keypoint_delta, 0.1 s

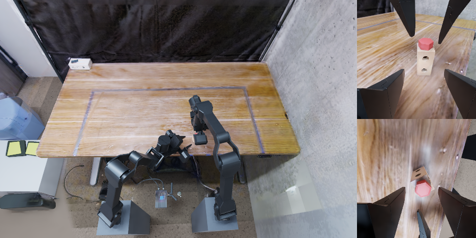R 116 893 465, 0 100 1, 10 1 -99, 46. L 65 927 434, 78 33 53, 57 -1 -82, 54. Camera 980, 2 85 53, 100 -2 0

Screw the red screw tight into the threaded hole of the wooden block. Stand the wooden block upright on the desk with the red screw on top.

R511474490499495513495503513 L500500500502500496497500504
